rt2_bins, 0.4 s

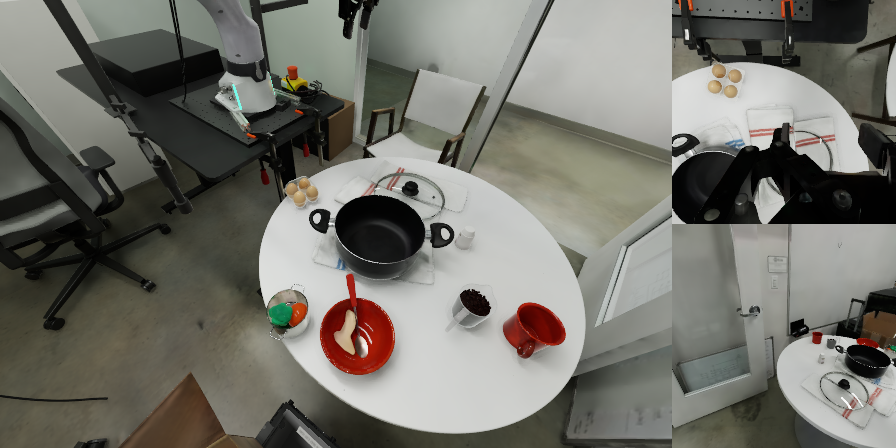R 348 79 469, -24 13 -96, 2 99 13, 62. Camera 775 -556 631, -40 53 -75, 79 61 1

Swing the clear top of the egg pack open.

0 126 98 92 126 146 120 150
